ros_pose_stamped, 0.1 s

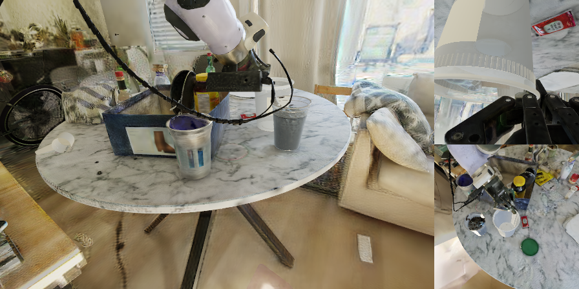R 713 -315 129, 77 6 -64, -13 99 -6, 7. Camera 101 -656 286, 68 57 -46, 61 -79 -6
pose: {position: {x: 0.7135, y: -0.3154, z: 0.1295}, orientation: {x: -0.071, y: 0.902, z: -0.001, w: 0.426}}
gripper: {position: 0.0067}

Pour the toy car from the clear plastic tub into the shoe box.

pose: {position: {x: 0.7133, y: -0.3155, z: 0.1293}, orientation: {x: -0.071, y: 0.902, z: -0.001, w: 0.426}}
gripper: {position: 0.0322}
